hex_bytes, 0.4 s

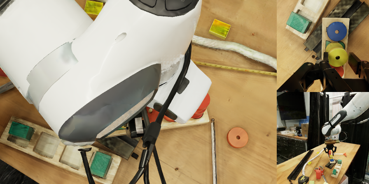R -17 607 136, -10 99 -10, -17 8 98, 35. Camera 677, 0 96 27, 100 0 0

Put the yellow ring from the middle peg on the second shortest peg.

7F97F87FB8078027EFB75
